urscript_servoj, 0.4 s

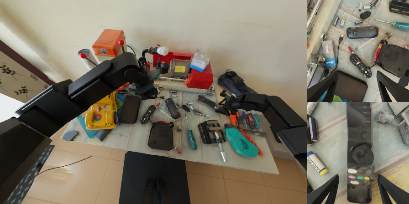R joints -13 46 14 -66 -27 58 40, 495 -401 36, 26 33 -91, 79 -61 0, 63. L joints 43 -27 -55 110 56 -9 -85, 477 27 234, 12 -40 -91, -96 -29 0, 66. Torso joints 20. Base. Camera 216 25 594, 49 -1 -87, 0 -100 1
servoj([-0.2293, 0.8047, 0.2431, -1.1472, -0.4746, 1.0124, 0.6914]) # right
rq_move(93) # right
servoj([0.7459, -0.4777, -0.9614, 1.9275, 0.9761, -0.1606, -1.4793]) # left
rq_move(87) # left
set_torso([0.020])
set_base([0.000, 0.000, 0.0000])

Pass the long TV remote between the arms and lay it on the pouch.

servoj([-0.2381, 0.7928, 0.2552, -1.1171, -0.4251, 1.0137, 0.6402]) # right
rq_move(91) # right
rq_move(86) # left
set_base([0.000, 0.000, -0.0004])
